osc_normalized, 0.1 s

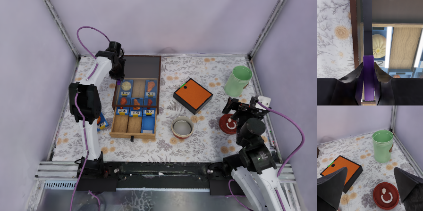R 226 -318 291, 98 -22 -3, -22 -97 -10, 87. L 479 238 119, 42 -1 -91, -2 -100 0, 16. Camera -174 -3 966, 49 3 -87, 1 -100 -2

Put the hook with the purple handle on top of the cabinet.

[0.000, 0.000, 0.000, 0.000, 0.000, 0.000, -1.00, -0.003, -0.001, -0.024, 0.000, 0.000, 0.000, 1.00]
